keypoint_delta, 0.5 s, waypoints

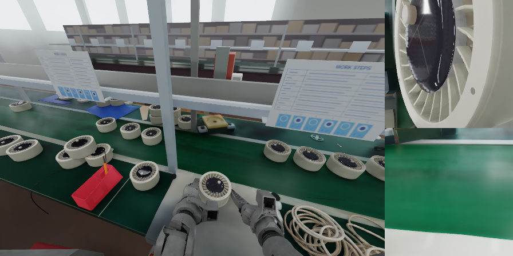R 237 572 363, 9 49 87, 99 5 -13, 116. L 25 570 410, 17 49 85, -11 87 -48, 25. Base. Camera 643, 0 54 84, 100 0 0

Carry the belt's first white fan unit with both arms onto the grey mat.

R500516454505501506512500493 L506516463500504497501496502 B499500499
